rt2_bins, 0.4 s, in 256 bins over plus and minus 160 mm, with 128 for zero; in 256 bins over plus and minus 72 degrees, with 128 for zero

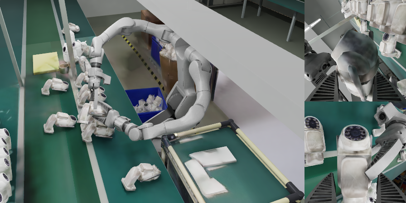R 390 87 285, 27 60 -75, -13 79 59, 104. L 372 103 278, 51 -86 3, 44 23 -87, 86. Base. Camera 532 1497 1268, -29 -77 -56, -94 35 0

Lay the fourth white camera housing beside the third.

0 130 127 127 127 128 127 160 128 129 128 128 128 128 158 128 128 128
